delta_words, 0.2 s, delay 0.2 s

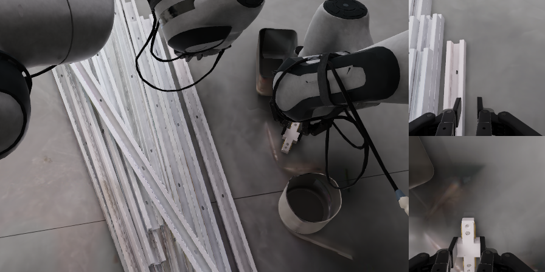R 197 866 425, -6 99 -14, 91 0 -42, 33. L -26 844 619, -28 92 29, 94 19 28, 26. Camera 883, 0 90 43, 100 0 0

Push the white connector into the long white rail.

R close 33 L left 1 near 3 tipnear 1 tipleft 1 open 1
